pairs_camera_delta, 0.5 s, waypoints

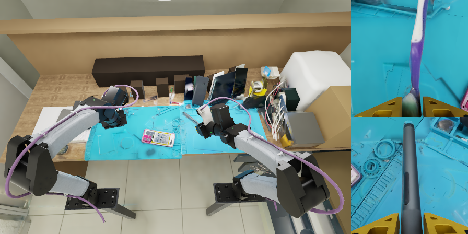R 115 40 859, -42 -7 91, 82 -46 35, 15. L -263 23 841, -11 19 98, 97 -18 14, 12. Camera 850, 0 -54 -84

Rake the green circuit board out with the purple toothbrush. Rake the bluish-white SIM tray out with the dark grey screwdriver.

R: position x=-58 y=-55 z=+0 rotation rx=-2.5 ry=+12.2 rz=+14.2 grip=-15 | L: position x=+18 y=-52 z=+36 rotation rx=-3.2 ry=+1.8 rz=-0.9 grip=-12
